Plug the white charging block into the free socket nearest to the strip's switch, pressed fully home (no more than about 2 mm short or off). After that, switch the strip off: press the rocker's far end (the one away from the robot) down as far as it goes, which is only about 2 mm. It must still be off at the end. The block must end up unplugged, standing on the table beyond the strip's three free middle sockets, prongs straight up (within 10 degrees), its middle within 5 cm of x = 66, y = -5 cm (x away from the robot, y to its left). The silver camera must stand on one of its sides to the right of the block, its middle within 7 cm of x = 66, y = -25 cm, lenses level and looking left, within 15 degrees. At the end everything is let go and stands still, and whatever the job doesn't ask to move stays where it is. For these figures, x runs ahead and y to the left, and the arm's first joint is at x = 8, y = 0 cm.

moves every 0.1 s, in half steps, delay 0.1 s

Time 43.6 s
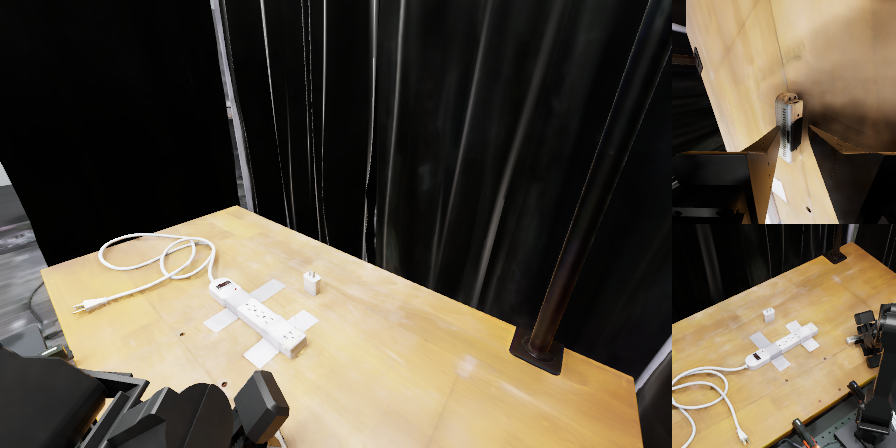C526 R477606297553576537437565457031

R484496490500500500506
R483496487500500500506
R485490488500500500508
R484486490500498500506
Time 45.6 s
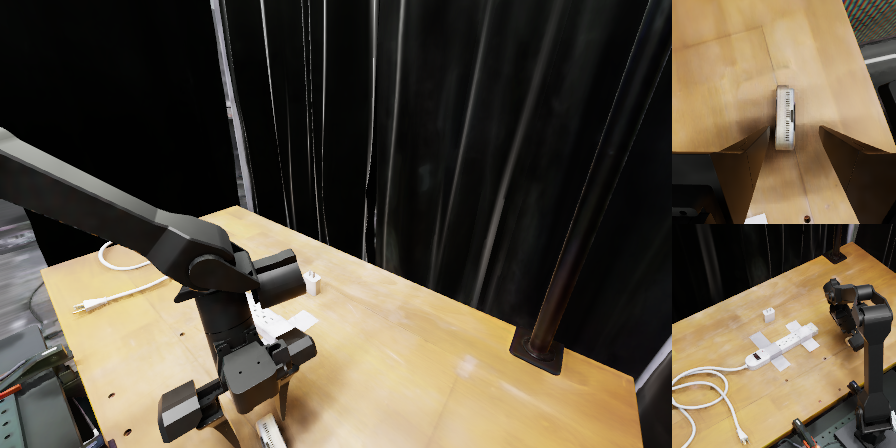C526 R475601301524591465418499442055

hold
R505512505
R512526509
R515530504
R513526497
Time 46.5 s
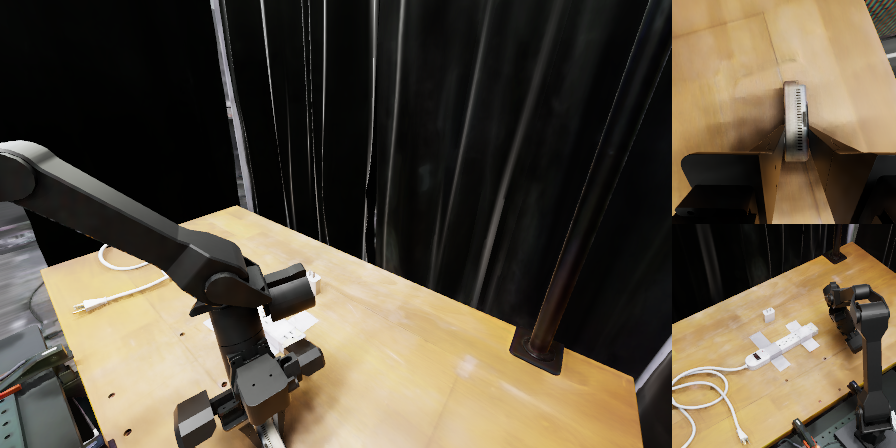C526 R477607302524591465418499443021

R501500498500500500492
R500500500500500500492
R500500500500500500492
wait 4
R516482519502480507490
R532466535505462512490
R558466563508430517490
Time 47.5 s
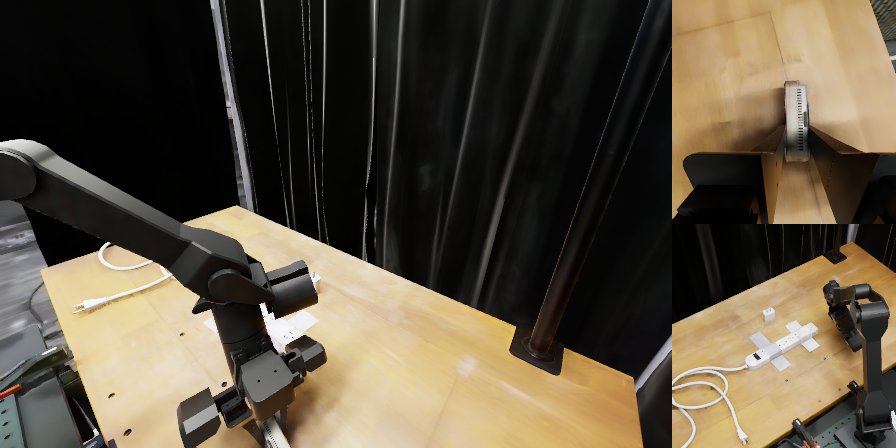C526 R480604305524592470426497433021

R574478580510410517490
R580488589509396513490
R580492589510396509490
R578496587506396500490
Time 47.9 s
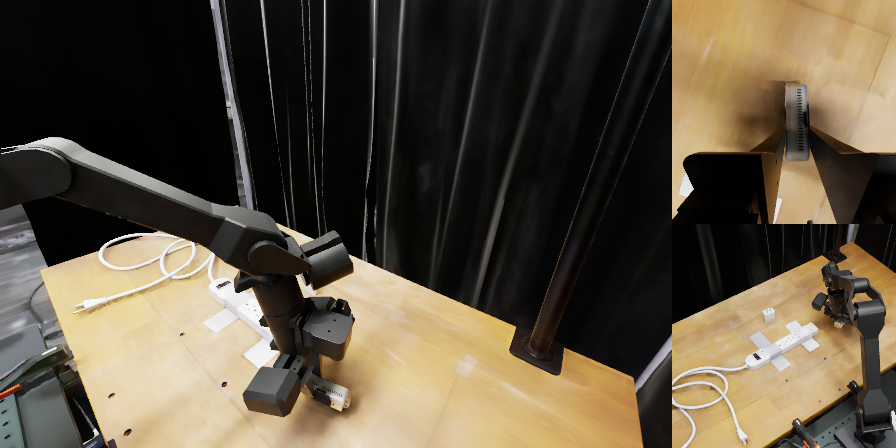C526 R495602322526596494483499401021

R578494589508396494490
R574496586506398487490
R575494582505400481490
R562500570506416479490
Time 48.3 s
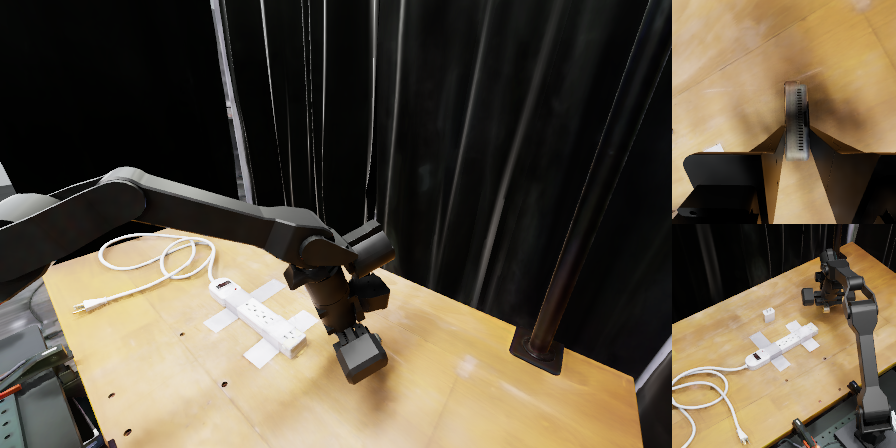C526 R508602337527595517544504410021

R551504557506430479490
R529520532503462488490
R513528514500484494490
R503520503
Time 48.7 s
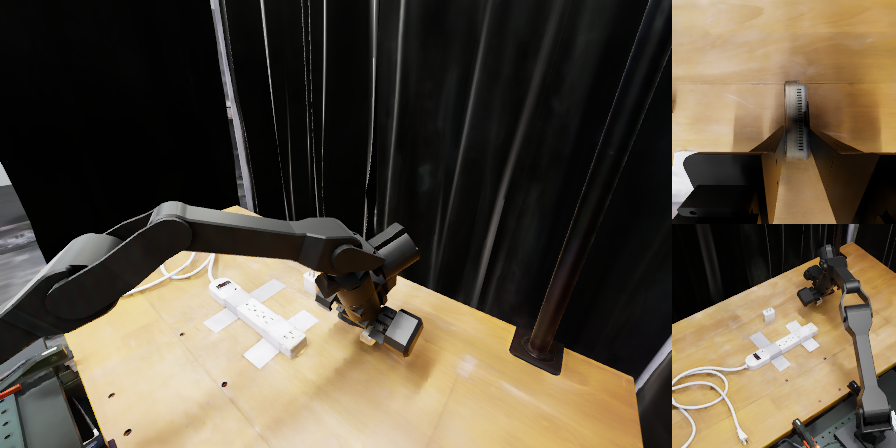C526 R517606346527591532576500435021

R502506501
hold
hold
hold
R499498502502500501527
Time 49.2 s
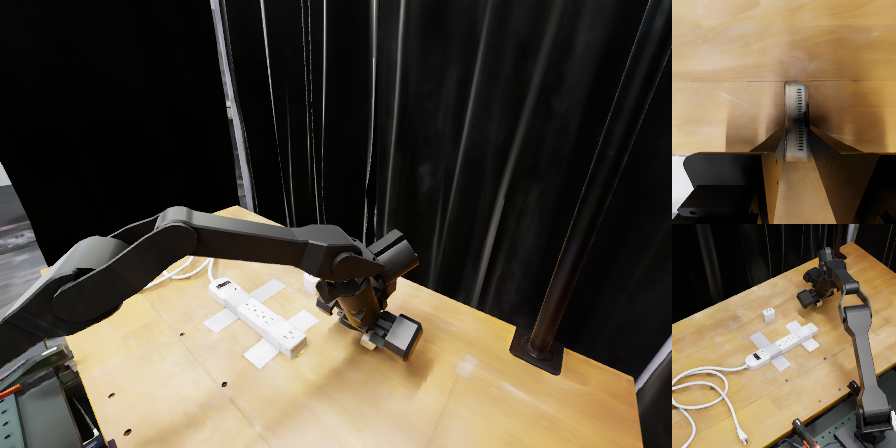C526 R517607346528591532577499436021

R500498500502500501527
R495480495500500500521
R491464487
R488450484
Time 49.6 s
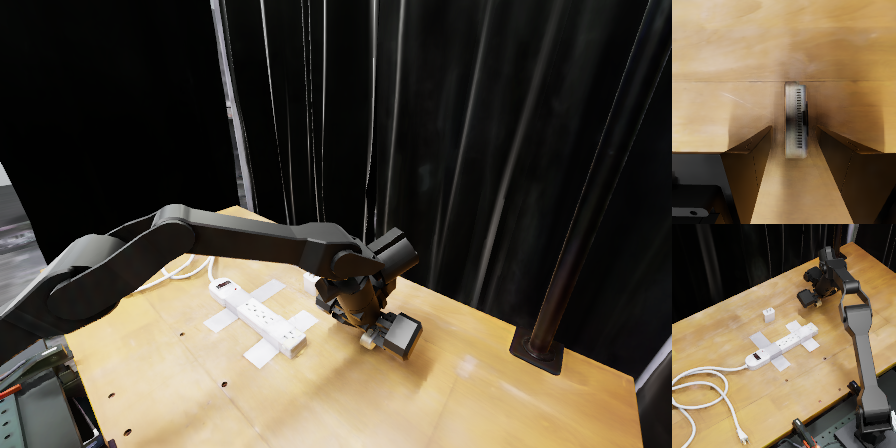C526 R516605346527591532577500436048

R486446484
R489456487
R490468491
R495484497
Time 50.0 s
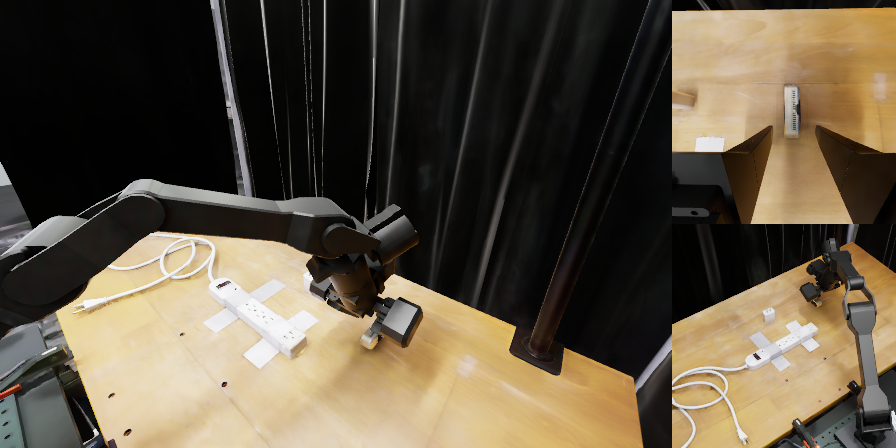C526 R514594343528591532577499436048

R498496499
hold
hold
hold
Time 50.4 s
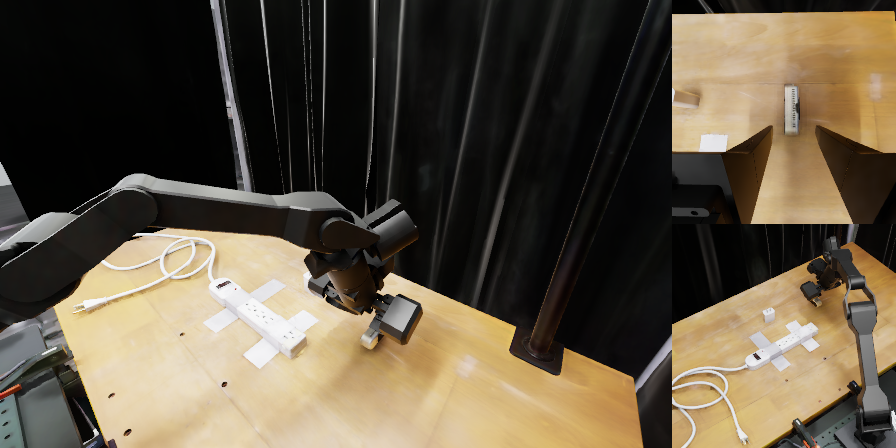C526 R514594342528591532577499436048

hold
hold
hold
hold
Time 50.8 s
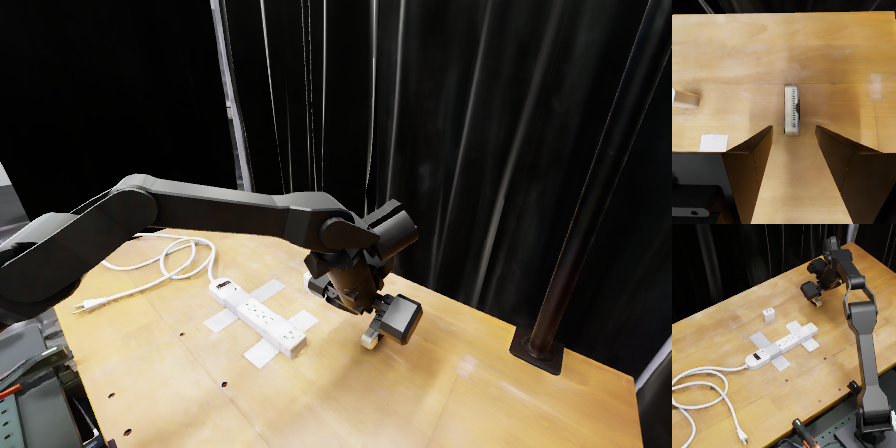C526 R514594342528591532577499436048

hold
hold
hold
hold
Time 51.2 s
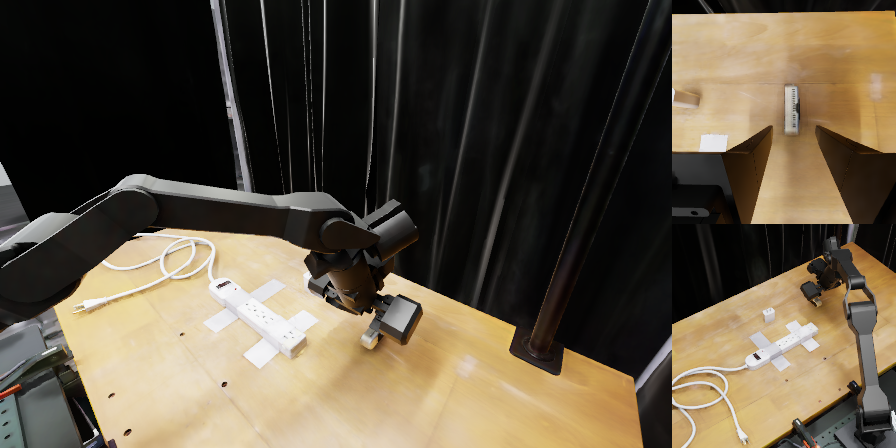C526 R514594342528591532577499436048

hold
hold
hold
hold
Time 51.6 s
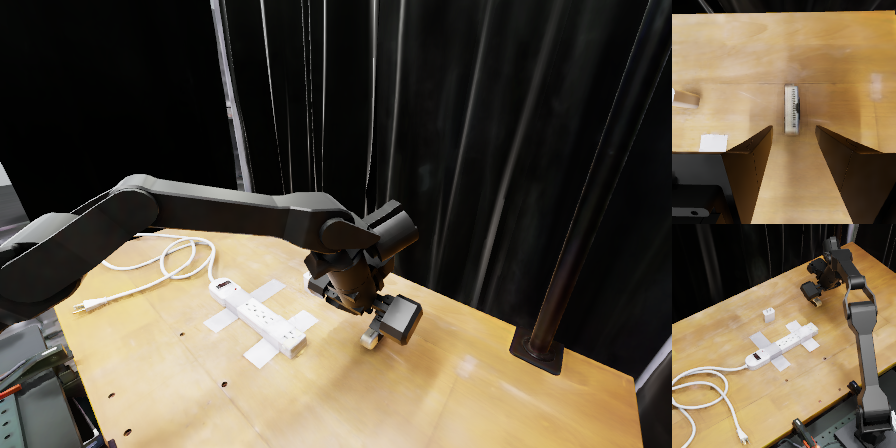C526 R514594342528591532577499436048

done
